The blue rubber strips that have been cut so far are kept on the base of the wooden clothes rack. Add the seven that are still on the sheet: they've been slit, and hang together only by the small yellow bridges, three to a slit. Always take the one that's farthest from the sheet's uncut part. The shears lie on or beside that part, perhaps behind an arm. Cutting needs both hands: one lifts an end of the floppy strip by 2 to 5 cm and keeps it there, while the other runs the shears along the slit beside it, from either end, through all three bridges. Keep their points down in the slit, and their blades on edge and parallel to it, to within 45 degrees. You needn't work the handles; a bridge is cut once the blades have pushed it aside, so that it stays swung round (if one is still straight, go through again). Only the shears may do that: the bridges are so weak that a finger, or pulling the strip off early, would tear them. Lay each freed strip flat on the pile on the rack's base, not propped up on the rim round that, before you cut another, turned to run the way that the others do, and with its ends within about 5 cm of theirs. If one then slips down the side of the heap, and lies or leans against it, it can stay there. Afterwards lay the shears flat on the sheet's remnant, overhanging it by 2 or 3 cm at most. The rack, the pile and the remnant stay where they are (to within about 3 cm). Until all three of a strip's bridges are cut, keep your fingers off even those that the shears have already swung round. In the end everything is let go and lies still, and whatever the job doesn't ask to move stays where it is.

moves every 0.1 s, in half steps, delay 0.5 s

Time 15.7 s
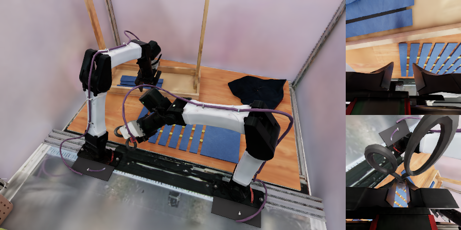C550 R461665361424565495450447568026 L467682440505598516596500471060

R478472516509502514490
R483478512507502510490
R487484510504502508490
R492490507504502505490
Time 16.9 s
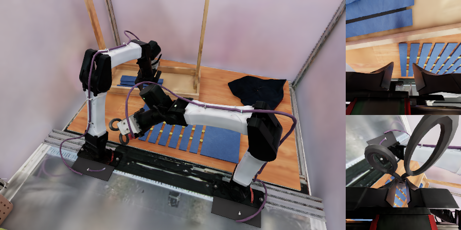C550 R455656363415552499458433562026 L467682440505598516596500471060

R500566503 L499558502
R495562506 L499560504
R494548508 L501544506
R493536510 L501530506
R494528508 L501516506
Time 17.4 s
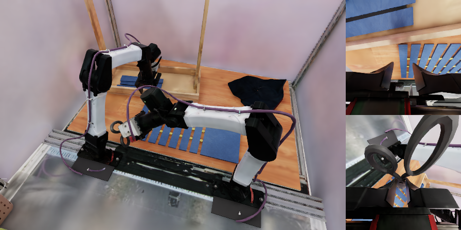C550 R456660363415552499458434562026 L467686439505599516596500471060

R495524506 L500512503
R498526506 L498512499
R499530504498502493490 L497510498
R502530504498502493490 L495510496
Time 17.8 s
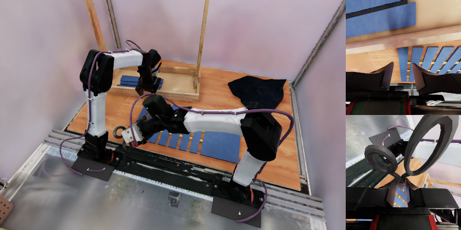C550 R456666363415552499459433562026 L467693439505599516596500471060

R503524502498502493490 L497506498
R503512502
hold
R502496501
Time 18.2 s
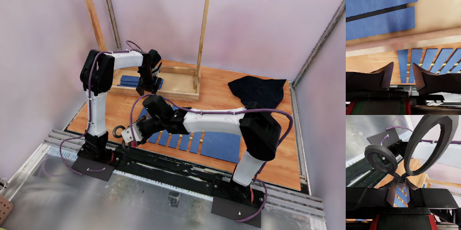C550 R455666363414550499460432561026 L468694440506598517596499471060

R502496501
R491502486502498501490 L499514502501500498493
R480506473 L499528502504500498493
R471510461505496504490 L499540502504500498488
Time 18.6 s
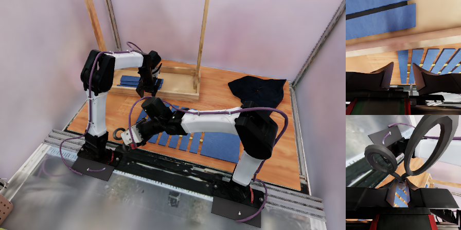C550 R455670363415553499458434562026 L467695439505598516596500471060

R469514457505494504490 L499538504507500498493
R475518466 L504530511508500496495
R483518482 L505516514508500496500
R488516493 L505506514507500498500
R491512498 L504500511
